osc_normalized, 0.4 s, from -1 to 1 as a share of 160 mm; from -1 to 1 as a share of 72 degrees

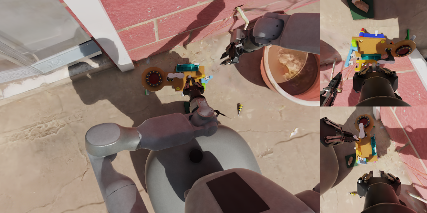R 473 -260 236, 0 24 -97, 92 -38 -10, 25. L 447 -90 230, 69 -16 -71, 23 97 1, 11. Camera 312 99 1142, 5 -2 -100, -32 -95 0

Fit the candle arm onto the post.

[0.000, 0.000, 0.000, 0.000, 0.000, 0.000, 0.47, -0.009, -0.003, -0.002, 0.000, 0.000, 0.000, 1.00]
